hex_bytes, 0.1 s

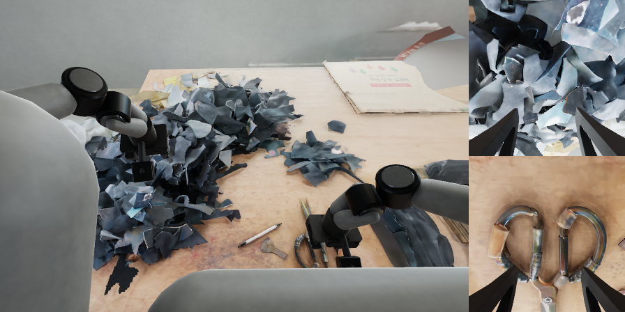R 223 569 244, 0 100 -2, -100 0 -2, 55. L -214 435 424, -8 96 27, -98 -3 -18, 52. Base. Camera 628, 0 72 70, 100 0 0

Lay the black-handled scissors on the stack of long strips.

7EB7FA8108087F580161C81C8037F8800800800681800800800
